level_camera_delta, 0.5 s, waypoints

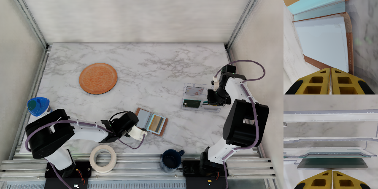R 367 876 464, 1 99 11, 99 0 -11, 0. L -27 927 389, 36 74 57, -42 68 -61, 0. Camera 944, 1 86 51, 100 -1 0

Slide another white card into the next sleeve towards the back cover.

R499499493498500500500 L498514497497500504501
